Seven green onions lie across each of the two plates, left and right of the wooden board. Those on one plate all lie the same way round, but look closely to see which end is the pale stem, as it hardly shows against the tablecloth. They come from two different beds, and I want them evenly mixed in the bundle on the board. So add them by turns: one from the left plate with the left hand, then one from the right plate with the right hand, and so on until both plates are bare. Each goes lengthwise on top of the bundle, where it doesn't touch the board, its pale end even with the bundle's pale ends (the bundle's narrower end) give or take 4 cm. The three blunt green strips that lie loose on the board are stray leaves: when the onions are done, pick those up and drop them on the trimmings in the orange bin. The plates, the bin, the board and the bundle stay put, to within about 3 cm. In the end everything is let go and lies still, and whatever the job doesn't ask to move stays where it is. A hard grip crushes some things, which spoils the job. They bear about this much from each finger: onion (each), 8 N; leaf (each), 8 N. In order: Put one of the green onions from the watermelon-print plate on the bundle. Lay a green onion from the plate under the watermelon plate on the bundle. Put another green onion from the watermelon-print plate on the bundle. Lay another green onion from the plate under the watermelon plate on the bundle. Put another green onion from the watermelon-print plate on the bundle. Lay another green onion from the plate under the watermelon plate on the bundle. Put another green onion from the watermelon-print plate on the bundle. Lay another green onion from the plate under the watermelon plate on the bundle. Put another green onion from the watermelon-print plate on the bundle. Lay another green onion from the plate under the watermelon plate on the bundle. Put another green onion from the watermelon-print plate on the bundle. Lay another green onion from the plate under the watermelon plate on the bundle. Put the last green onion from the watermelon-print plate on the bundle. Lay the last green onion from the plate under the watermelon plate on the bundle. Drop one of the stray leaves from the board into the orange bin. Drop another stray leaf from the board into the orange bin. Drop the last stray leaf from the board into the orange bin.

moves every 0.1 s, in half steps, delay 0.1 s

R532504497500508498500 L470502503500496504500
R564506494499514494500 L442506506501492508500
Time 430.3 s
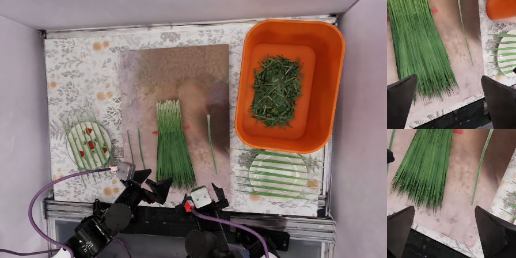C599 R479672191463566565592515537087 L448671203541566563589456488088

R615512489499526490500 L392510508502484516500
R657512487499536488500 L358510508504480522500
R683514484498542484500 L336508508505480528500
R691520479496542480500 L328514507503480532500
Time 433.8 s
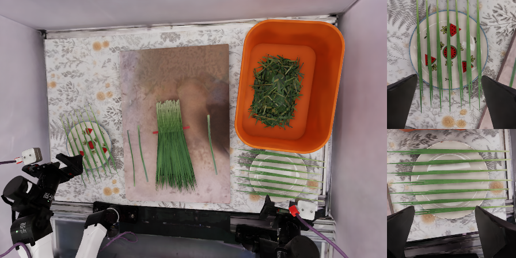C599 R544678185512573567599499484087 L360679210478573564595500533088

hold
hold
R502502498500508502460 L509510507496500496460
R502506498498516502460 L517522514491498495460
R505514493495532507460 L533544529483496492460
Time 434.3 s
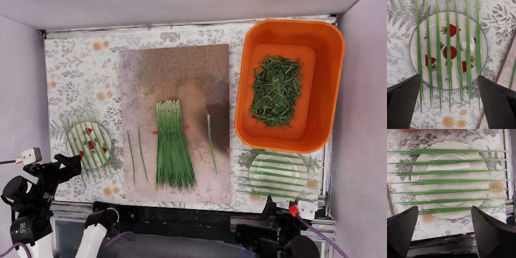C599 R544678185512573567598500483049 L361679211479574564595500531050

R507522489493546509481 L542562538477492488480
R511532485489566515485 L551580551468486485485
R514540477488584519494 L556592563466482483494
R517544472486598523500 L548588556470482485500
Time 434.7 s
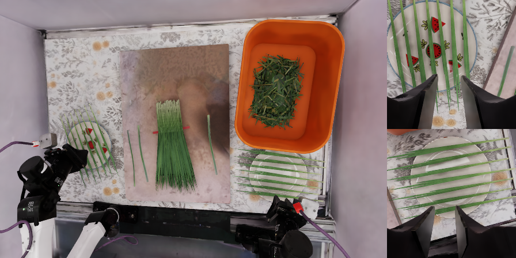C599 R544681184522576561592504462030 L370691218486585550595498530031

R521546470488606523500 L536582543477482488500
R523544468492610525500 L516564521485484493491
R523540468496610522500 L503548510492486499491
R521538466502610522500 L498538504494490501493
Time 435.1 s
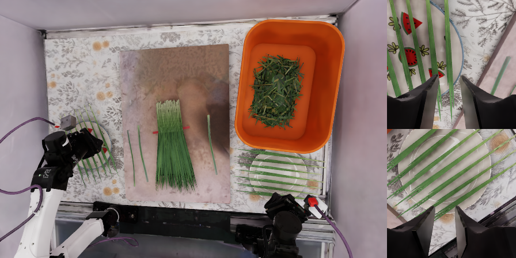C599 R546689182535584541564510424030 L375703223489592539594497535022

R519538466504610522500 L496534498492492503500
R519540464506606520500 L497530492492494503500
R519542464506600518500 L497524488492496503500
R517548466503582512500 L497516490494496503500
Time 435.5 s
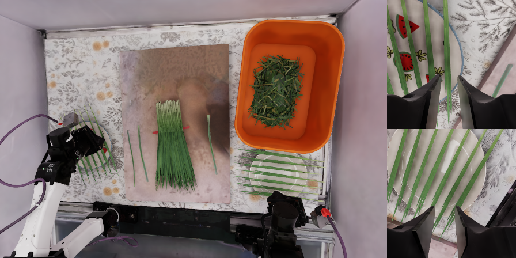C599 R547695179540588526522518404030 L375706224489592537593497537022

R517552468501566508500 L497514488496496502500
R517552470490546503491 L497514488494496503500
R516548476484530498491 L497514488494496503500
R515536485483518496493 L497514488494496503500
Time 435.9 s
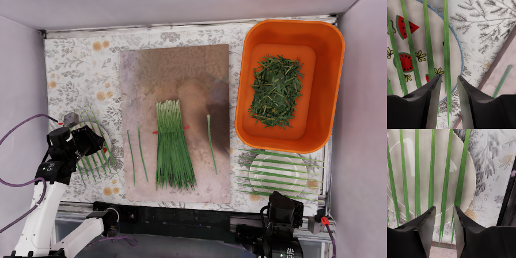C599 R547703176540591513497515401021 L375706224488592537593497537022

R513528485483510496500 L499512488
R513514485489508493500 L499510488
R513506485493506493500 L501510488
R513502485493506493500 L501508490
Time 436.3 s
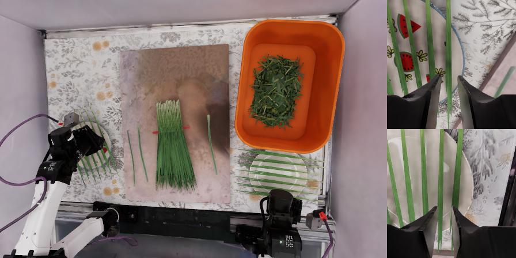C599 R547706175539592508494511401021 L375707224487592536592499538022

R513502485493506493500 L501504494
R513500485493504493500
R513500485493504493500
R511500485495504494500
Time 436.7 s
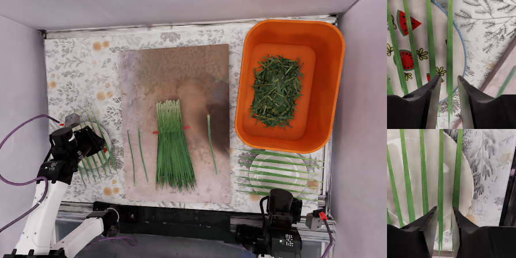C599 R548706175540591507494511401021 L375707223487593535592499539022

R509500485495502494500
R505500487
R503500490
R499500494
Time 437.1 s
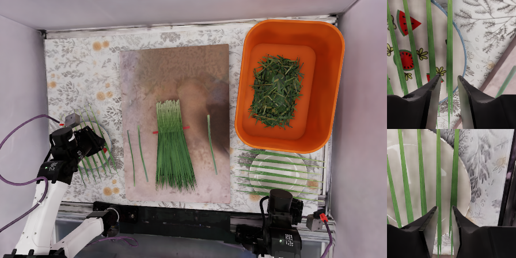C599 R549706174543590505493509401021 L375707223487593535592499539022

hold
hold
hold
hold
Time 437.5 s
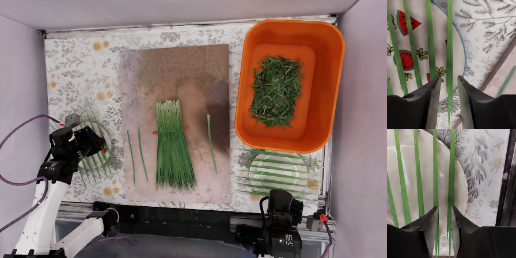C599 R549706174543590505493509401021 L375707223487593535592499539022

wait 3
L500504498
L500510496496500498500
L500514496494500499500
L500518496492500499500
L501520494492500499500
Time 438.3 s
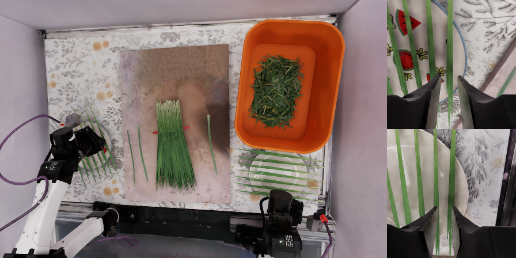C599 R549706174543590505493509401021 L375709222487593533592499539022

L500518496492500499500
L500516496494500499500
L500518496494500499500
L500518496494500499500
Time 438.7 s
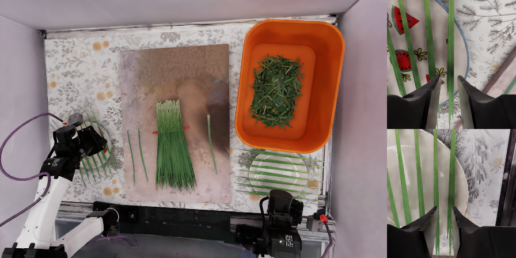C599 R549706174543590505493509401021 L375711222487594530592500539022

L500518496494500499500
L501520494492500499500
L501520494492500499500
L501520494492500499500
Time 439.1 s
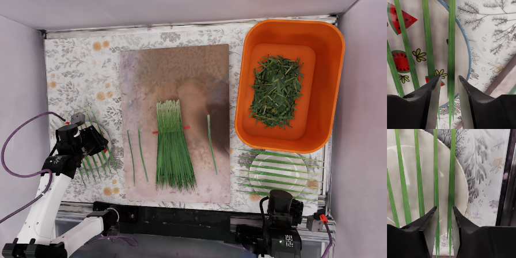C599 R549706174543590505493509401021 L375714221487595527592502539022

L499518494494500499500
L499518494494500499500
L500500500500500500500
hold
L500498500
L500496500
L500494500
L498494498
L498492498
L498490498
L498488498
L498486498
L498486498
L498486498500500500486
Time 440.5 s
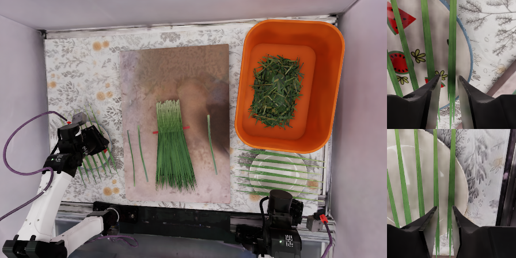C599 R549706174543590505493509401021 L375715221487596526592502539021

L498486500500500500486
L498486500500500500490
L499484506
L499484508
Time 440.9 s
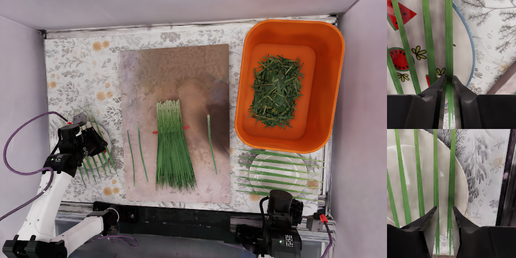C599 R549706174543590505493509401021 L375715219487596523592503539007

L499486510
L497474514512500501500
L498460518516500500500
L498432518516500500500
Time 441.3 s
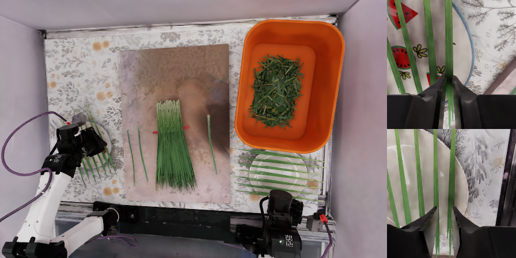C599 R549706174543590505493509401021 L375712220487596526592502539007

L498410516512500499500
L533396509504506498500
L570394497498510496500
L623428484491518495500
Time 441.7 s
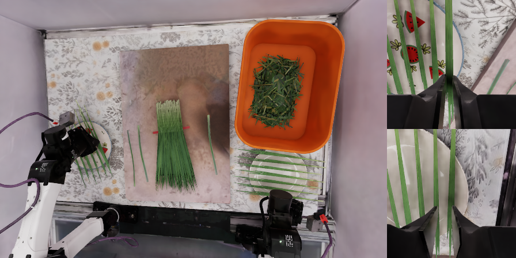C599 R549706174543590505493509401021 L378695225488593534593499536007

L658462477489522495500
L668496472489522495500
L667508478490518497500
L664514490494516499500
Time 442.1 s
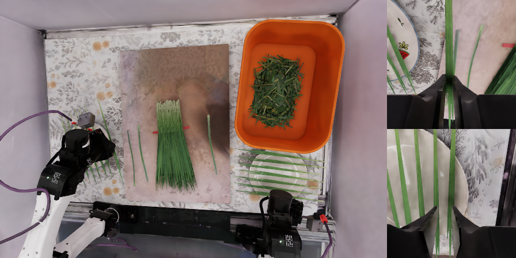C599 R549706174543590505493509401021 L405688221497594535598496519007

L665518500494514501500
L657520501496512500500
L647516502496512500500
L607532502502506502500
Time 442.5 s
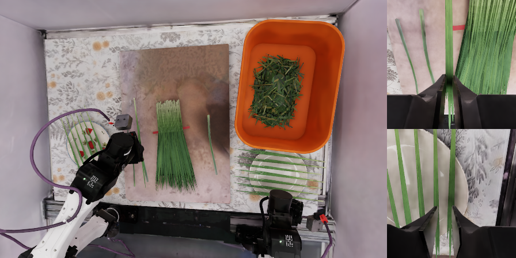C599 R549706174543590505493509401021 L432688221504594533600494506007

L575548503508502503500
L533564505507496507500
L513572511507494507500
L501574514501494510500
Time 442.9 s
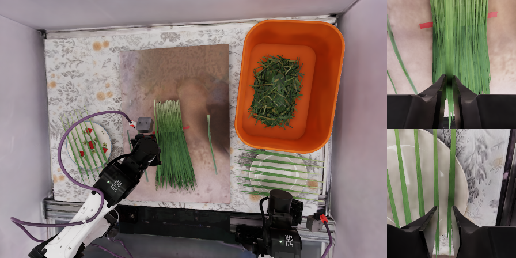C599 R549706174543590505493509401021 L441691220505593536600494503007

L499570512497496510500
L501558510497496508500
L501548506499498506500
L501538506501498506500
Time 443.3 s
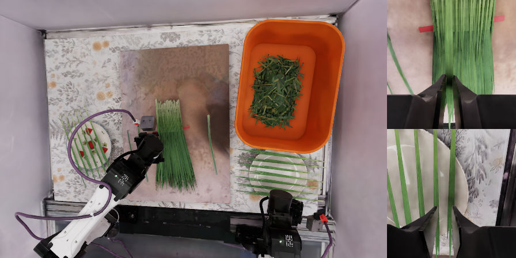C599 R549706174543590505493509401021 L441695221502594535600496504007

L498534504
L498534504499498506500
L498534502
L500532502
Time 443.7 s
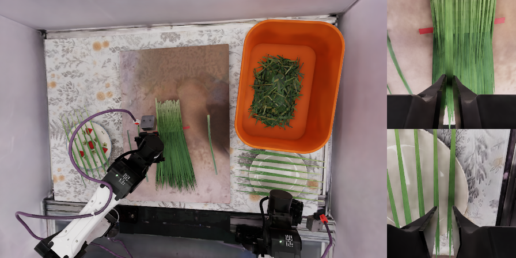C599 R549706174543590505493509401021 L441697221501593536600497504007

L500524500
L500512500
hold
hold
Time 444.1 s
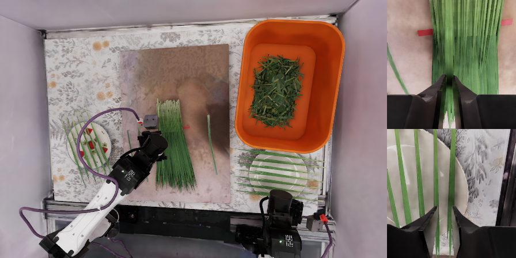C599 R549706174543590505493509401021 L441700221499594534600499504007

L500496500
L500496500
L500496500
L500496500
L500496500
L500496500
L500496500
L500496500
L500496500
L500496500
L500496500
L500496500
L500496500
L500496500
R502504498496500500500 L500496500
R502510496492500501500 L500496500
R499514494490500501500 L500496500
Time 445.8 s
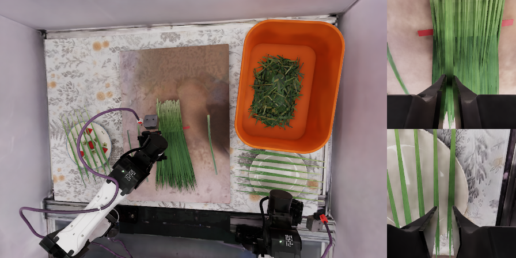C599 R549706174543590504493508401021 L440700221499594534600499505007

R499516494488500501500 L500496502
R500514496490500501500 L502496502
R500514496490500501500 L502496502
R499514494490500501500 L502496502
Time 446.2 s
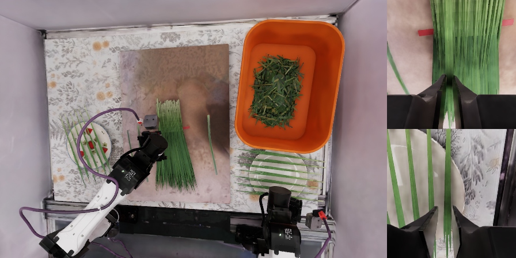C599 R549709172542591498492502400021 L440700221499594534600499505007

R499514494490500501500
R499516494488500501500
R499516494488500501500
R499516494488500501500
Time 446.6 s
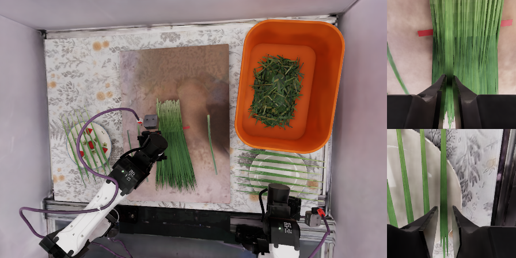C599 R549712171542590493492495400021 L441700221499594534600499505007

R499514494490500501500
R499514494490500501500
R500500500500500500500
R500500500
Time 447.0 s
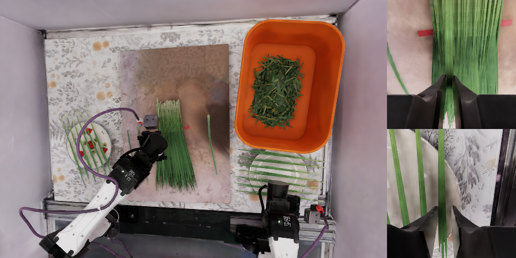C599 R549714171542590490492493401020 L441700221499594535600499505007

R500498496
R500498496
R500498496500500500486 L501512494498500502500
R500498496500500500486 L503526490494500505500
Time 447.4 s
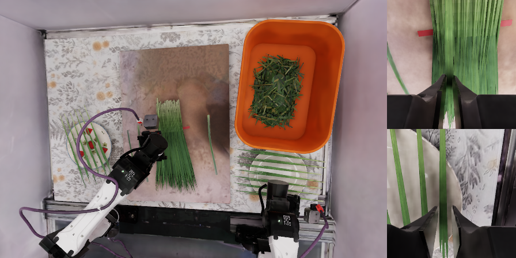C599 R549714171542590490492493401016 L441700221499594535600499505007

R500484504508500499491 L503526490494500505500
R501472510516500498500 L503524492494500505500
R501438514522500500500 L501524492494500505515
R501410514522500500500 L499524494494498505515
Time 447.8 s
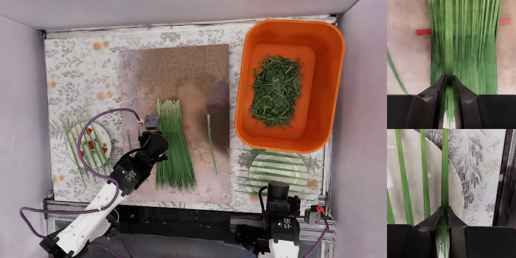C599 R549711172542591496492499400006 L441700221499594535600499504009

R460392518514482501500 L499510494498498502512
R422382524508466501500 L502494496502500500500
R369410521498446500500 L502462498504500498500
R343440515494438499500 L500430498
